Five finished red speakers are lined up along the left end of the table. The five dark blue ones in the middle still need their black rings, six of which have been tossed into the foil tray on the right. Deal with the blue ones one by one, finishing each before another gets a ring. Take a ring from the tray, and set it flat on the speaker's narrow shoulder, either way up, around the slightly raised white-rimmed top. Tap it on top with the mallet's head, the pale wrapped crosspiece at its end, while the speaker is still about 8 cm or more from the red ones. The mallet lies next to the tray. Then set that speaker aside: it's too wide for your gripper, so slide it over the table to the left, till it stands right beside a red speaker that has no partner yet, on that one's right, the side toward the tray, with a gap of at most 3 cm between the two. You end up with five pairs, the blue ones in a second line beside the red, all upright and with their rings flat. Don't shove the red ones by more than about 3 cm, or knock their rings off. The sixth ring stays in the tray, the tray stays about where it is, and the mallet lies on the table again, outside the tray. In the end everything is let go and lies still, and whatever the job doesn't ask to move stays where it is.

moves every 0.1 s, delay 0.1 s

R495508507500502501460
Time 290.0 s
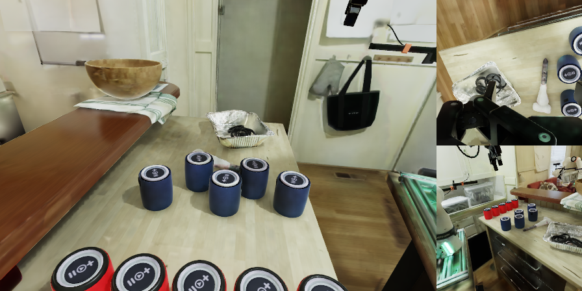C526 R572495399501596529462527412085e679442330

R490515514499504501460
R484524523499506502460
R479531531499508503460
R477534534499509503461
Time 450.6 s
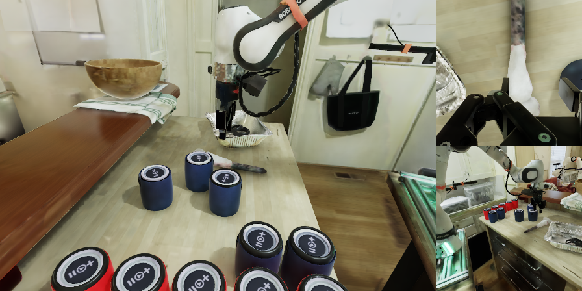C526 R507578422501600503470504405057e604458375

R498519510496497501500
R497515507497497502500
R496512503497498502500
R497510500497498502500
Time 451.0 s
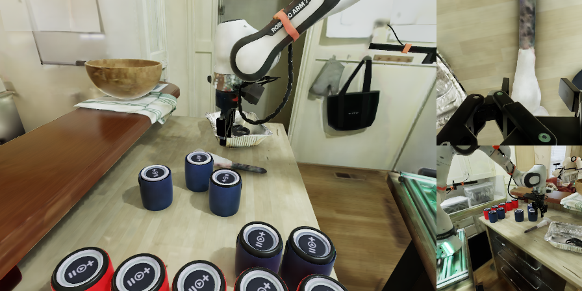C526 R508584425502600502470503404057e601461378

R497509499497498502500
R497509500498498502500
R497509500498498502500
R498509500498498502500
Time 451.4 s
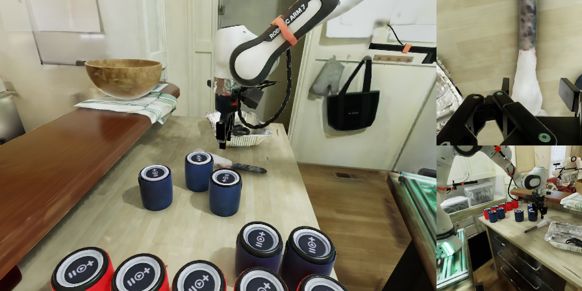C526 R508587424502600502471502404057e600462379

R498507500498498502500
R498504500498498502500
R498501501498498502500
R498499501498498501500
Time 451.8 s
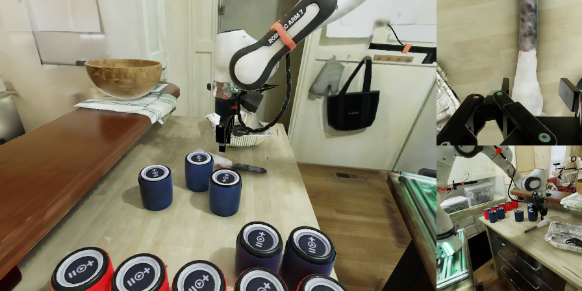C526 R507589424501600502470502404057e600463379

R498498501498498501500
R499499500
hold
hold
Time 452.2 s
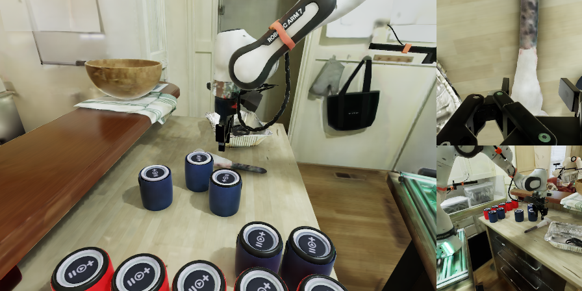C526 R507589425500600500472501404057e600463380

hold
hold
hold
hold
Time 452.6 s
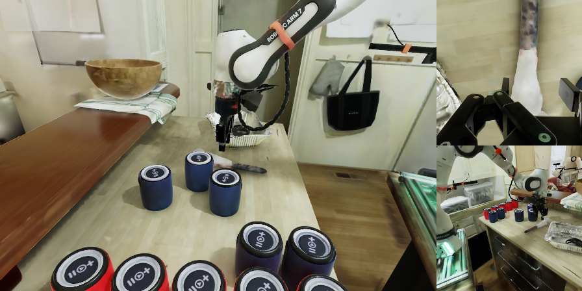C526 R507589425500600500472500404057e600464380

R500510500500498500500
R499521501500495500500
R499529501500495500500
R498533502500496501500
R497530503
